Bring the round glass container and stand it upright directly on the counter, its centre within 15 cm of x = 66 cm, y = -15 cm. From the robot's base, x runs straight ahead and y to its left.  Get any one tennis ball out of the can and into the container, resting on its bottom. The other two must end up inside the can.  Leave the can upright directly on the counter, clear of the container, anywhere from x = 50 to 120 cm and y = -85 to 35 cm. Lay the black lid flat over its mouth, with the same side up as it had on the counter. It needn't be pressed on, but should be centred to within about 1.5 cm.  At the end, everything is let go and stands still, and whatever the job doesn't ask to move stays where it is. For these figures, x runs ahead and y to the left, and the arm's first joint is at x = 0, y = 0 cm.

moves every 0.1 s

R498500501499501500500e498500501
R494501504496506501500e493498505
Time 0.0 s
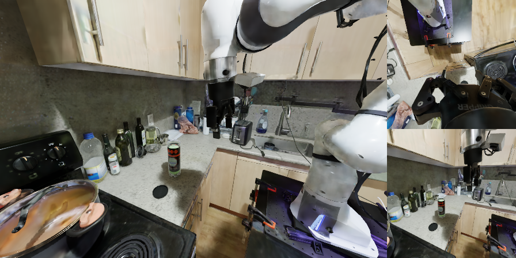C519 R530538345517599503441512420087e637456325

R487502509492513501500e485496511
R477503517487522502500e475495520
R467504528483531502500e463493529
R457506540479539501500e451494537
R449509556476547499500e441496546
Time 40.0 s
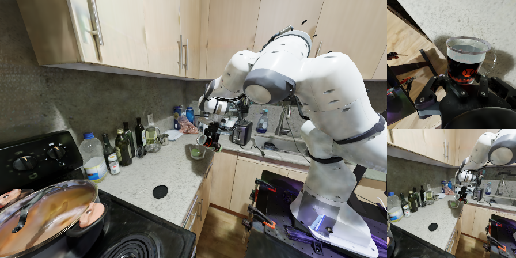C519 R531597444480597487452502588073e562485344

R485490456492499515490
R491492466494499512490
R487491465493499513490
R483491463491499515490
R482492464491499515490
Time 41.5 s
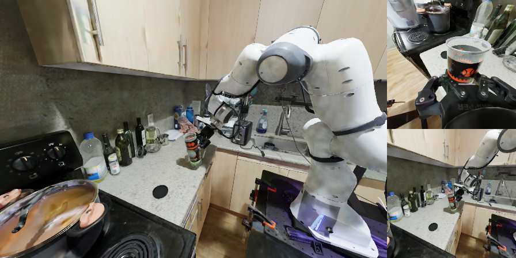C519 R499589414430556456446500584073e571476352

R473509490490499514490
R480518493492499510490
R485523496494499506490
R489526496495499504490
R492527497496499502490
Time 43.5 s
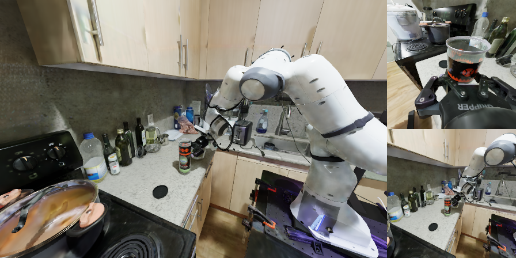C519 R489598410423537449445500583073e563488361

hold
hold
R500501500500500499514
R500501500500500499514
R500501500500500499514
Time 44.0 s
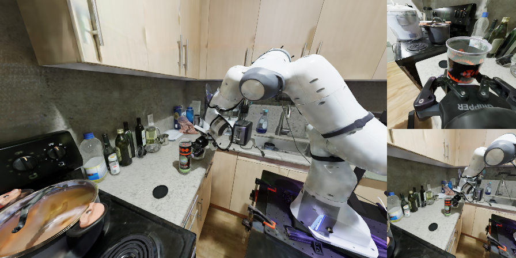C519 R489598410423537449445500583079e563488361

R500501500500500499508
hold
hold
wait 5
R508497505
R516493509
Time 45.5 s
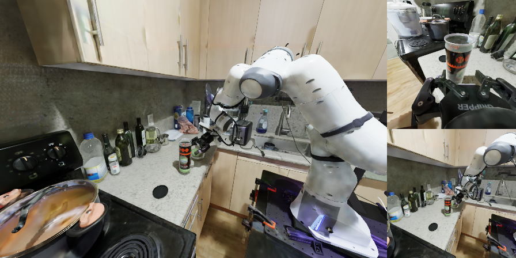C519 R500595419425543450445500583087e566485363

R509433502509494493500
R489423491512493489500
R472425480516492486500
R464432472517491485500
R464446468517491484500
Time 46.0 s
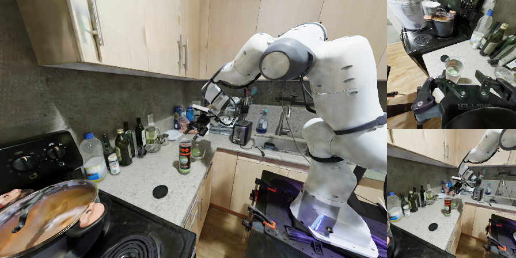C519 R496573419437561452437495578087e574473352

R468459469517491484500
R472474469517492484500
R474485468517492484500
R476499466516492484500
R478510465516492484500
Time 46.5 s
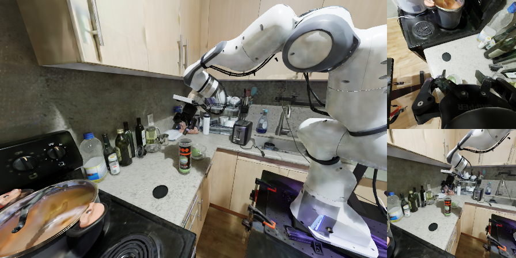C519 R481562405458584464427492567087e577469337

R485514473513494487500
R488523476512495488500
R490529477511495489500
R491533476511495489500
R493526481508496491500
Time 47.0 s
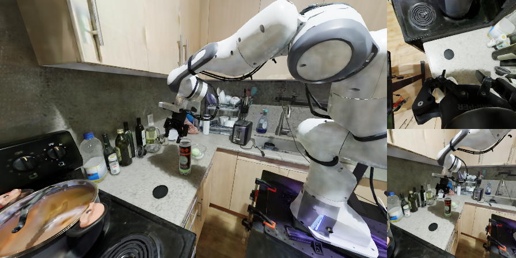C519 R475569396471592474422493562087e573474328

R493528480507496491500
R493531479507496492500
R492535477507496492500
R494529481506497493500
R494530480506497493500
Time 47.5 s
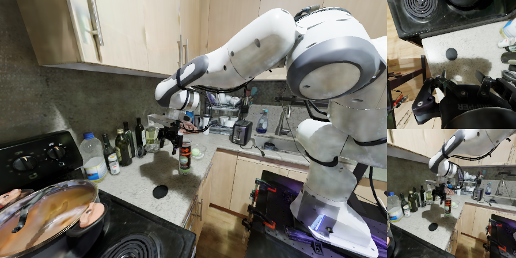C519 R471582386482597483418495557087e567481320

R493532479507496493500
R492535477507496492500
R494528481506497493500
R493530481506497493500
R493531481507496493500
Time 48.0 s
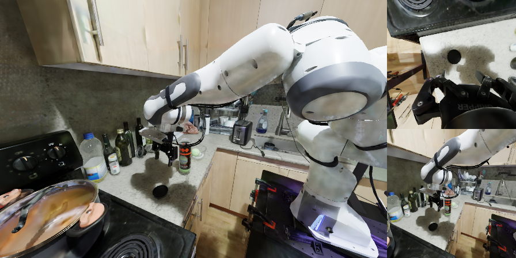C519 R467593378490599490416497554087e563489313

R491535478507496492500
R494528482506497493500
R495530486505497494500
R496529490505497495500
R497528492504498496500
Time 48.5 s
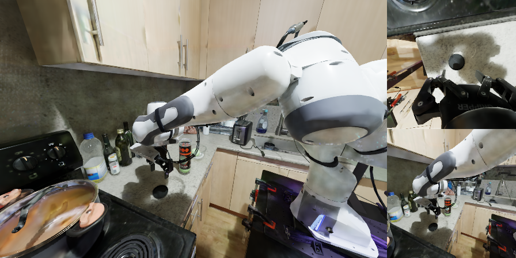C519 R465604372496600497414498551087e559497309

R498525493503498496500
R499518495501499497500
R499514497
R500511499
R500510500
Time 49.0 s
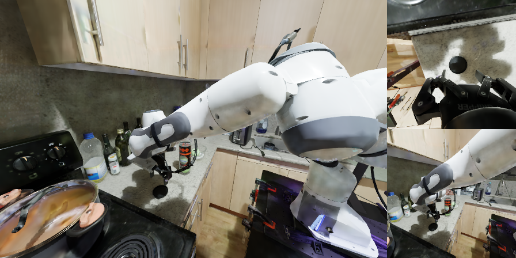C519 R464612370500600501413499550087e557503307

R500510500
R499511499
R499511498498499500500
R498511498
R498509498
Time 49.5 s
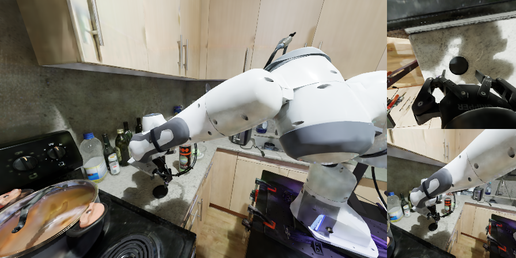C519 R464615370501600502413500549087e556504307

R498506498
R498503498
R498501498497500501500
R498501498497500501500
hold
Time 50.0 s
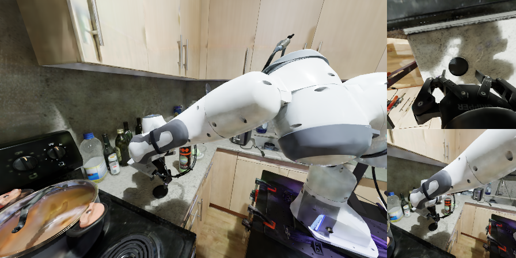C519 R464616370500600502413499550087e556505307

hold
hold
R502500498
R502499498
R502499498
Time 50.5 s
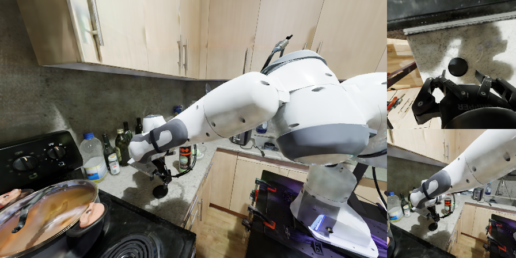C519 R463617370500600501413499550087e556505308

R502499499
R502499499
R502499499
R502499499
hold
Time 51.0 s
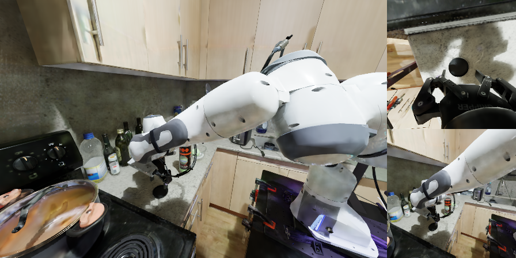C519 R464617370500600500413500549087e555505308

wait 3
R502505502
R503512503
R504520505
R505525506
R504523507
R502522507
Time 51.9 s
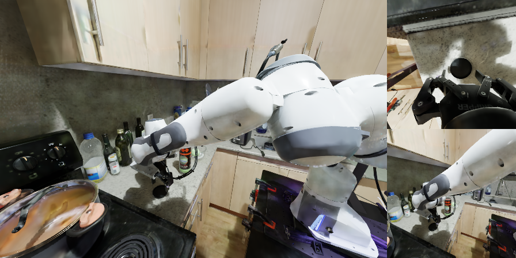C519 R466622370501600497413502549087e554507309

R499519506
R497517505503500502500
R496516505503500502500
R495516506503500502500
R495514507503500502500
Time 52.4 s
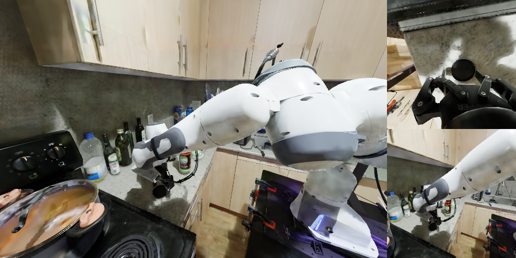C519 R466625369502600497413503550087e554509309

R495514507504500502500
R495514507504500502500
R494513506504500501500
R494511506503500501500
R494509507503500502500
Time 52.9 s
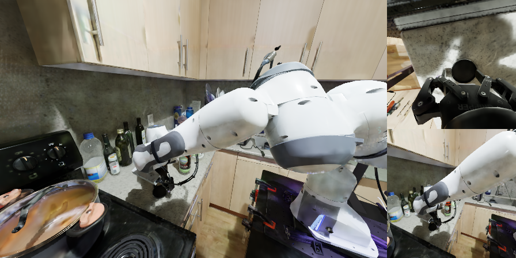C519 R467628369502600497413503549087e553510309

R494508507503500502500
R494507507503500502500
R494507506503500502500
R496506505503500501500
R497505504
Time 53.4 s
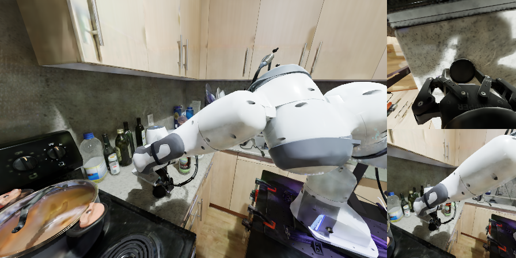C519 R465629371500600499413501549087e553511309

R498502502
hold
hold
hold
hold
hold
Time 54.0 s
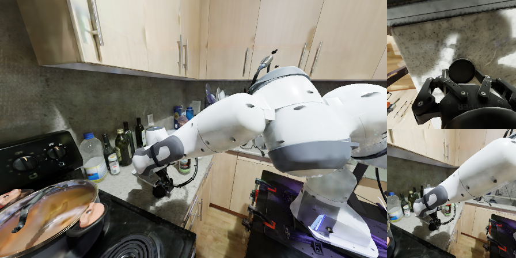C519 R465630371500600500413500549087e552512309

hold
hold
hold
hold
hold
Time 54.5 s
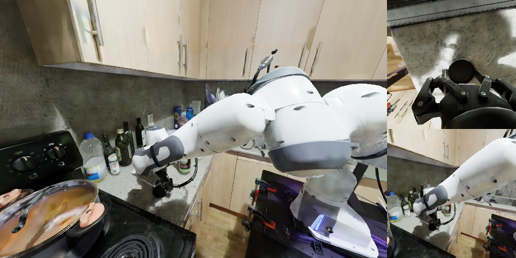C519 R465630371500600500413500550087e552512309

hold
R501499500500500500460
R501499500500500500460
R501499500500500500460
R501500500500500500460
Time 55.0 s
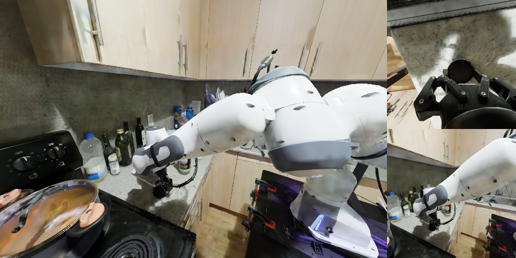C519 R465630371500600500413500550079e553512309

R501500500500500500460
R502500500500500500460
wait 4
R501490500
R501481500
R502465500
R504452499
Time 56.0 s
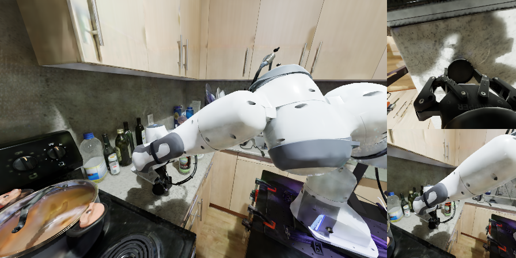C519 R463626373498600502413498550079e553510309

R509438499498501498490
R514429500498503498490
R518424503497504498490
R521423505497505498490
R523424506497506498490
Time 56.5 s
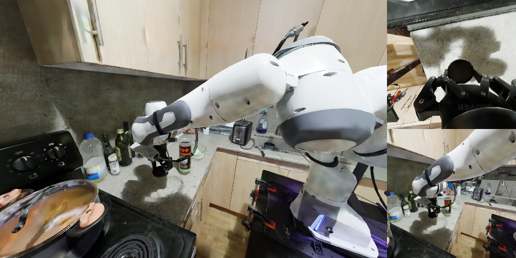C519 R465600378498600502415497553079e559499308

R523425506497506498490
R523426506497506498490
R522427506497506498490
R525434512497505498490
R528441517497505498490
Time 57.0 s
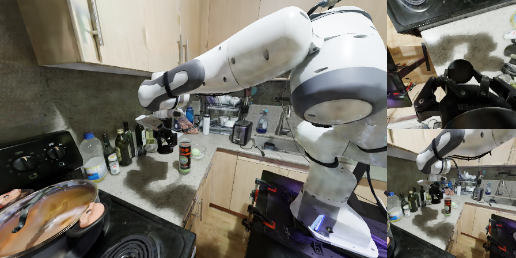C519 R471574385498600502420498559079e565487310

R530456523498504498490
R532468525498503498490
R527480518498501498490
R527489520498499498490
R527493522498498498490
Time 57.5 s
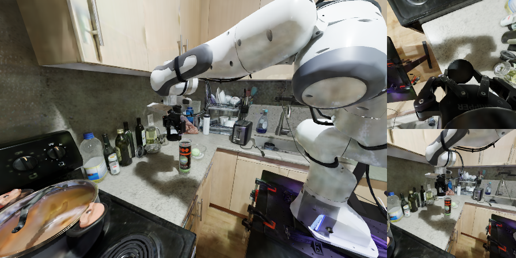C519 R480564397499600502423498564079e568482314

R522495518498497499490
R521495518498497499490
R518495517498497500490
R516495515498496500490
R514495513498496500490
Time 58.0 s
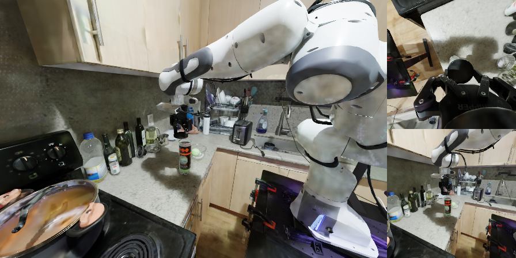C519 R487565405500600501423499564079e568481317

R511494511498496500490
R509494508499497500490
R507493506499497500490
R506494505499497501490
R506494505499496501490
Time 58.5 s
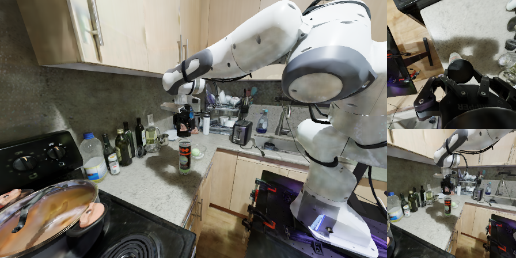C519 R491565410501600500423500564079e568481319

R506494505499496501490
R505494505499496501490
R503493503500497501490
R501493500500497501490
R500493499500497501490
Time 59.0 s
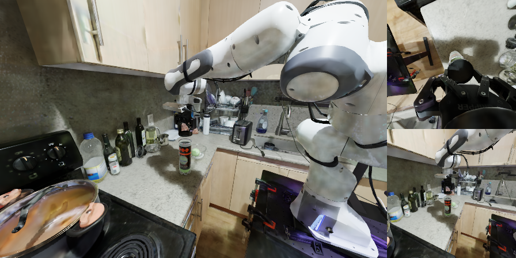C519 R493565412501600500423500564079e568480320

R499494498500497501490
R499494498500497501490
R499494498500497501490
R499495497
R499497497
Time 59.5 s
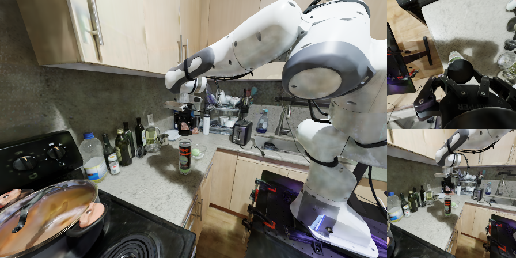C519 R492564412500600500422500562079e568479320

R500499498
hold
R501502500
R501502501
R501501501
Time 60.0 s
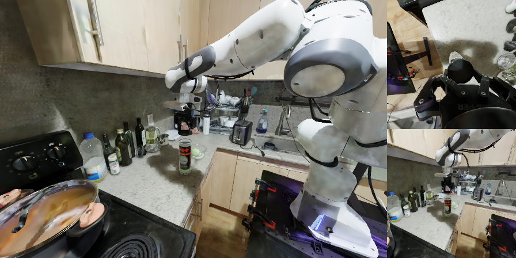C519 R492564411499600500421500562079e569479320

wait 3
R501509501
R501516501
R501517501
R499520501
R497520501
R496519501
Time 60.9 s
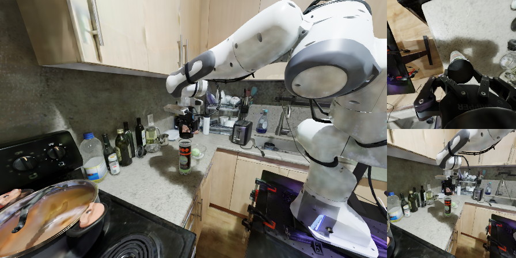C519 R494568411501600500421500562079e569479320

R496518502
R495514502
R495514503
R495514503
R495515503
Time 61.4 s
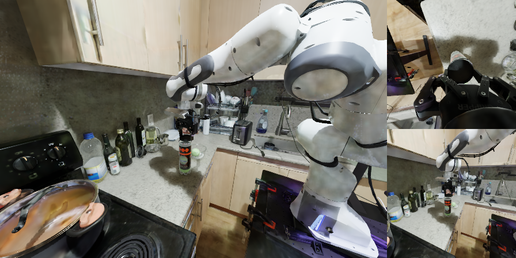C519 R494572411501600501421500561079e568480319

R495514503
R494511504
R494509504
R494507505
R494506505
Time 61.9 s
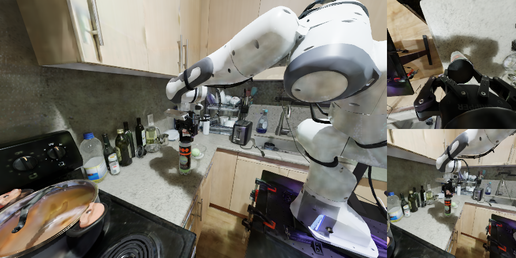C519 R494574411501600501421500561079e568481319

R494506504
R495505504
R496503503
R496500502
R496499501
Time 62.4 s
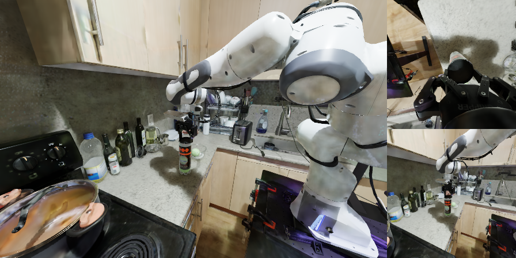C519 R494576412500600500422500562079e566482319

R497498500
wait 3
R502500499
R502500498
R502500498
R501500498
R501500498
R501500498
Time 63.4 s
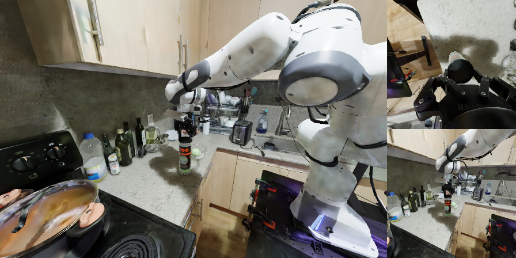C519 R493575412499600501421499562079e566482319

R501500498
hold
R501499499500500500514
R501499500500500500509
R500499500500500500509
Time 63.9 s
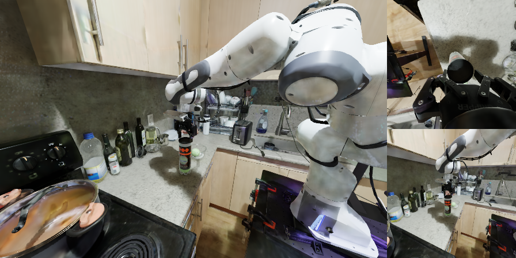C519 R493575412500600500421500562085e566482320

hold
hold
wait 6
R500488500
R501477500
R507460496
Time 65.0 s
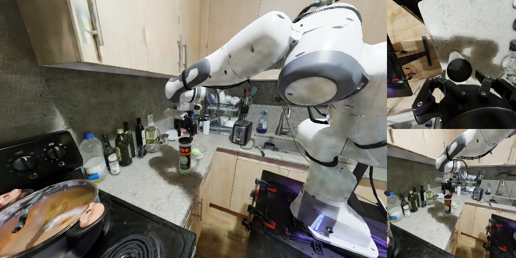C519 R493572412500600500421499562087e567482319

R514447491
R520447486
R522453482
R518472484
R513489488
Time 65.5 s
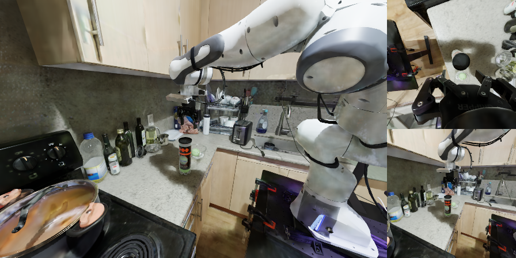C519 R497554410499600501421499561087e573476316

R509501492
R507504495
R506504495
R504502495
R503501496
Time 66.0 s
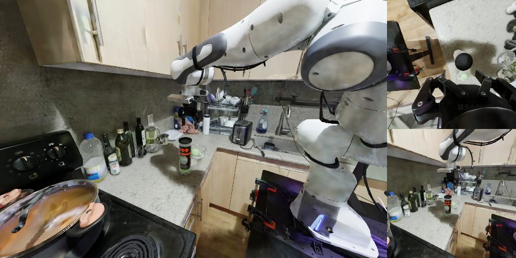C519 R499555409500600500421500561087e574475316

R501500498
hold
R499499502
R499499503
R499500502
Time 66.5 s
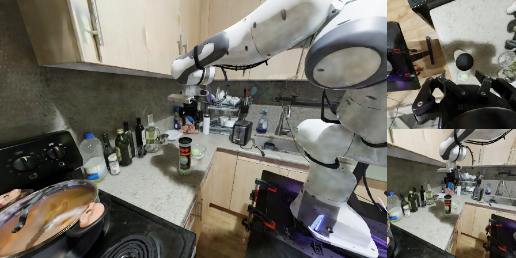C519 R500555408500600500421500562087e576474316

hold
hold
hold
hold
hold
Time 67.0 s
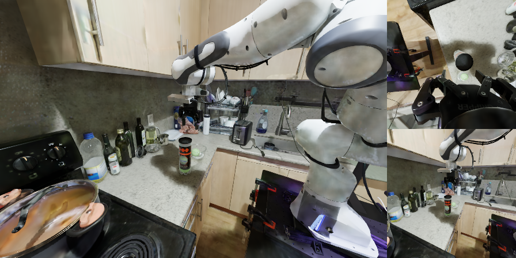C519 R500555408499600500421500562087e576474316

hold
hold
hold
hold
hold
